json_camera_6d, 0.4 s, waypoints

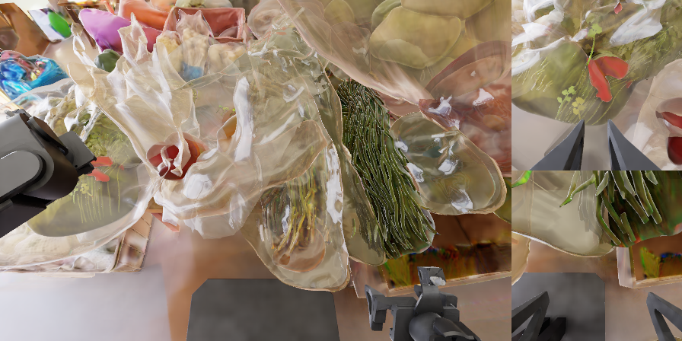R 279 245 461, 0 -13 99, 100 0 0, 99. L -358 5 465, -23 24 94, 73 -60 33, 23. Base. Camera 550, 0 -50 -87
{"right": {"position": [0.279, 0.245, 0.461], "rotation": [-0.001, -0.991, -0.132, 1.000, -0.001, -0.002], "gripper": 0.099}, "left": {"position": [-0.358, 0.005, 0.465], "rotation": [-0.643, -0.765, 0.041, 0.731, -0.597, 0.329], "gripper": 0.023}, "base": [0.000, 0.000, 0.000]}

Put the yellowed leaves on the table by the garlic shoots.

{"right": {"position": [0.279, 0.243, 0.458], "rotation": [0.002, -0.993, -0.122, 1.000, 0.002, 0.000], "gripper": 0.099}, "left": {"position": [-0.373, 0.025, 0.470], "rotation": [-0.641, -0.767, 0.039, 0.732, -0.595, 0.331], "gripper": 0.025}, "base": [0.000, 0.000, -0.002]}
